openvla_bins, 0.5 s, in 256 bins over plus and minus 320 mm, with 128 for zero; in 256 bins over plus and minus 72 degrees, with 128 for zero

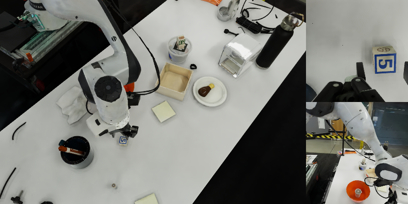R -123 128 876, -4 48 88, 98 17 -5, 48. Camera 903, 1 -46 -89

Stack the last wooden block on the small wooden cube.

128 128 128 128 128 128 139
